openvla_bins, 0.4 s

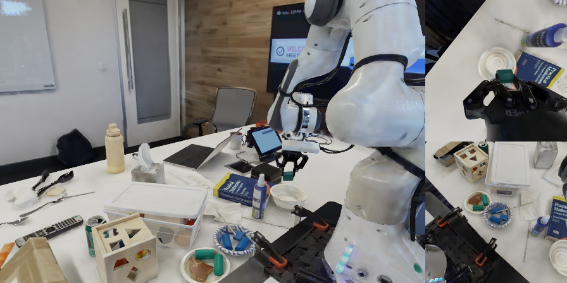R 320 138 1099, -5 93 36, -99 -9 9, 43. Camera 632, 3 -94 -33

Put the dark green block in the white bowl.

128 129 132 128 128 128 9
